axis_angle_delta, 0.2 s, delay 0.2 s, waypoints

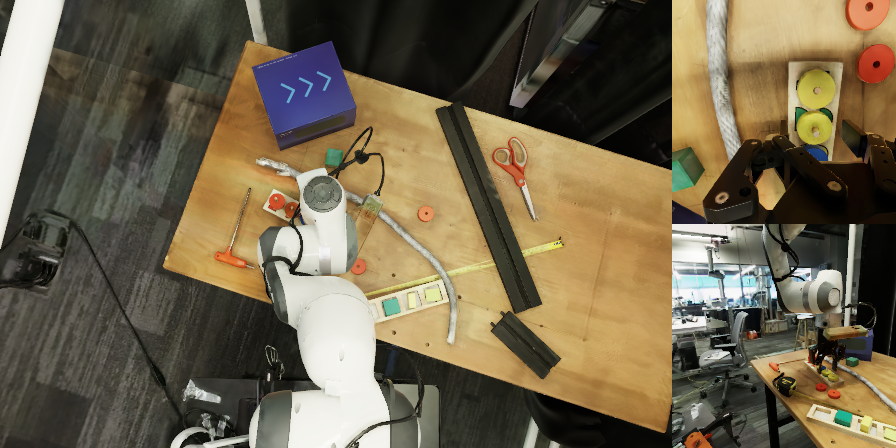R 559 24 28, 0 0 -100, -91 41 0, 56. Camera 332 -14 1374, 17 1 -99, 6 -100 0

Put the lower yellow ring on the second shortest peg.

position: -0.8 -1.8 1.5; rotation: 0.14 0.80 0.58 0.3; gripper: 5.5
